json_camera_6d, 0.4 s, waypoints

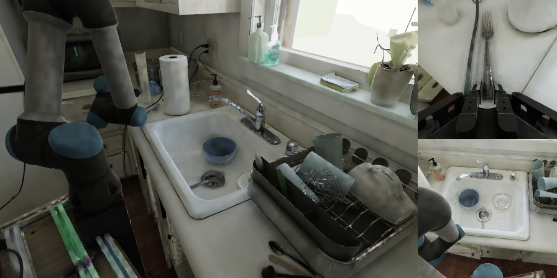R -356 -108 1144, 16 36 92, 90 32 -28, 17. Camera 555, -1 -84 -54
{"arm": {"position": [-0.356, -0.108, 1.144], "rotation": [0.397, -0.877, 0.270, 0.903, 0.321, -0.285], "gripper": 0.017}}

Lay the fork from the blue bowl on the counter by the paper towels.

{"arm": {"position": [-0.356, -0.107, 1.145], "rotation": [0.391, -0.881, 0.268, 0.906, 0.317, -0.281], "gripper": 0.033}}
